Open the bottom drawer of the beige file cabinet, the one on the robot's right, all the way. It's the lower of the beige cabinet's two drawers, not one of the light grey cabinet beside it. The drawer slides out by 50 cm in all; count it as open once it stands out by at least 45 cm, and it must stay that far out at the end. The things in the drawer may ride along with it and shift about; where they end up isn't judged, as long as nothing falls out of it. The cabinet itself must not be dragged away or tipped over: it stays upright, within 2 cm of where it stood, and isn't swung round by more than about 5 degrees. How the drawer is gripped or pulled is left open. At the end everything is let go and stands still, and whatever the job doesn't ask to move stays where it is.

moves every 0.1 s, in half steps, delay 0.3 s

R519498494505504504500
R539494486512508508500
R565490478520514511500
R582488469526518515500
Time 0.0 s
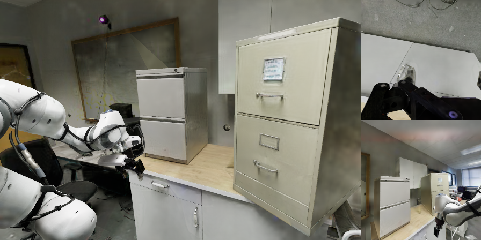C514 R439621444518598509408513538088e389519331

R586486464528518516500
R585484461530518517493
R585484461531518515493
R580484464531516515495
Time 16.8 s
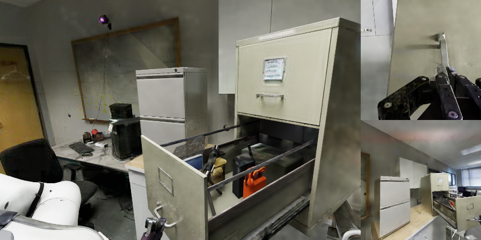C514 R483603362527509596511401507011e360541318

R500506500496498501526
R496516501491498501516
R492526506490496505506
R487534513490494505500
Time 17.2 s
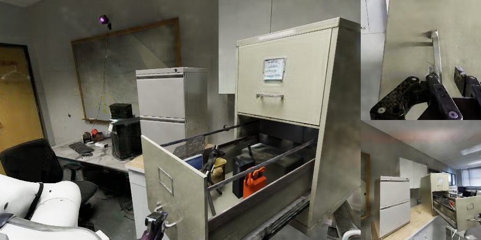C514 R484599362530505595509400503037e359542318

R487534513490494505500
R485532512492494506500
R490528511494496504500
R493520508497498503500
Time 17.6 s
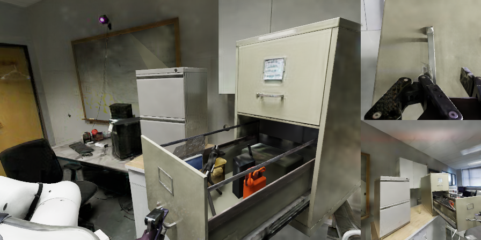C514 R485598361531505595508400503048e358543317

R496514505
R497506501
R496500488498500499514
R494496475499500497514
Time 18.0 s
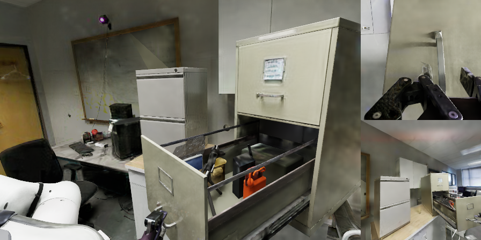C514 R484601362529509595510401506048e359542318

R490490456501500498524
R484484442501500498514
R482482447503500499512
R478472446504498499516
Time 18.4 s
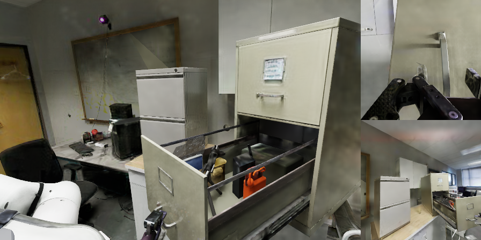C514 R484603362528511595511401508062e359542318

R476462445506498500513
R477452450506496500513
R479444457506496500507
R482454471504496499500
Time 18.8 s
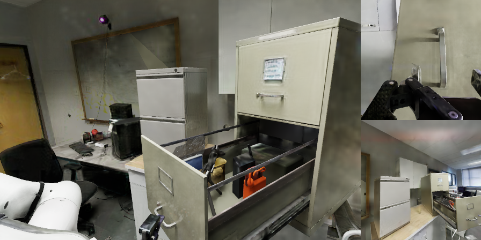C514 R483602356530512595510401509075e359541319

R485464482
R486472491
R487476494
R487476494
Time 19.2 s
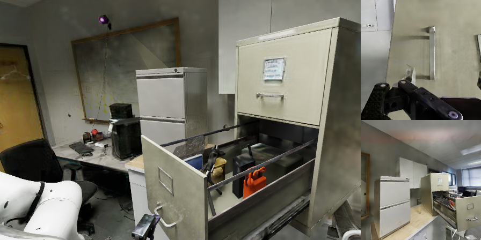C514 R482598350529511595510401509088e358541320

R490480492
R493484496
R497490497
R497496501
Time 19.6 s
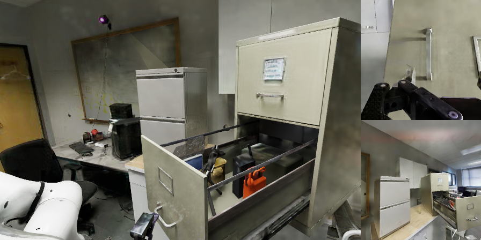C514 R481596350528511595510401508088e357541321

hold
hold
hold
hold
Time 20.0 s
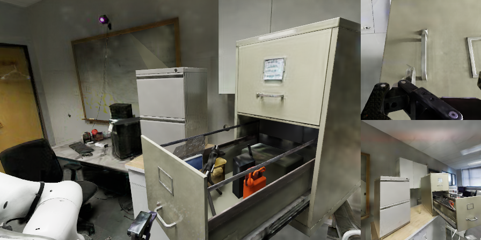C514 R480594349528510596510401507088e356542321

hold
hold
hold
hold
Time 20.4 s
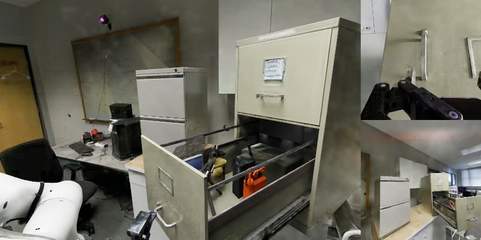C514 R480594349528510596510401507088e356542321

hold
hold
hold
hold
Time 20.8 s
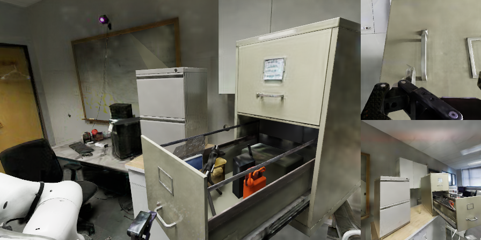C514 R480594349528510596510401507088e356542321

hold
hold
hold
hold
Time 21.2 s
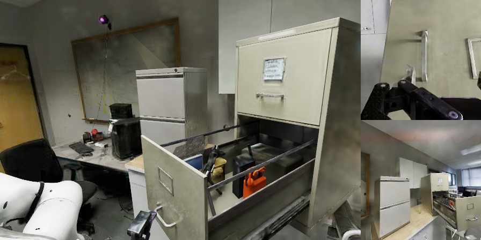C514 R480594350528510596510401507088e356542321

done
